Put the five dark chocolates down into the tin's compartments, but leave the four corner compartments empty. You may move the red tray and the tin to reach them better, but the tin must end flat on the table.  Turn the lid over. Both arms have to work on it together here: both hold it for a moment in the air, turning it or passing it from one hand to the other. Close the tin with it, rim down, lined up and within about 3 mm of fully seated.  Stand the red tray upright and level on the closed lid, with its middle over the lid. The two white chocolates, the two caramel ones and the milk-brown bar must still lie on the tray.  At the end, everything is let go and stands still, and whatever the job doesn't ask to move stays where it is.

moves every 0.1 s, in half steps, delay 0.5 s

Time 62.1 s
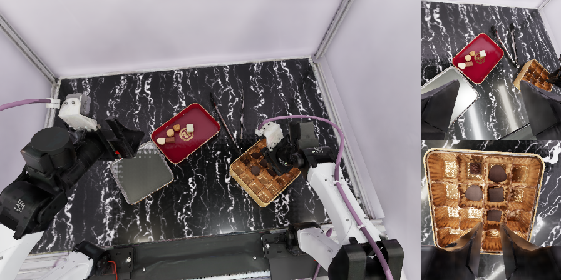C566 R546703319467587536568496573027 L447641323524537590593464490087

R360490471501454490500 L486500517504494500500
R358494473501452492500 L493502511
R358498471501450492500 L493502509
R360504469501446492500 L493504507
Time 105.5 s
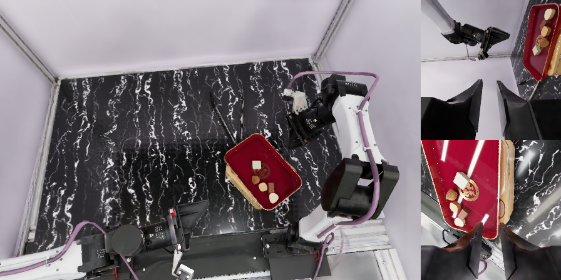C566 R564691329458591502578535552026 L499664279596510525491599494020

hold
hold
hold
hold
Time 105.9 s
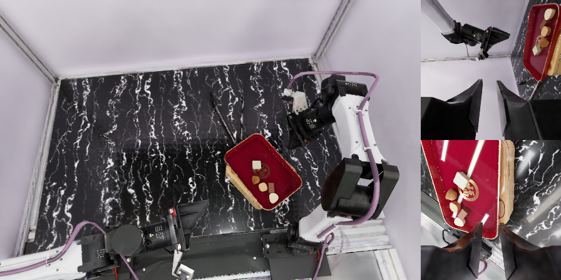C566 R564691329458591502578535552026 L498664279596510525491599494020

hold
hold
hold
hold
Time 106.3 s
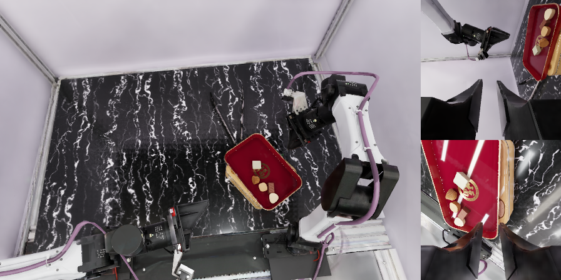C566 R564691329458591502578535552026 L498664279596510525491599494020

done
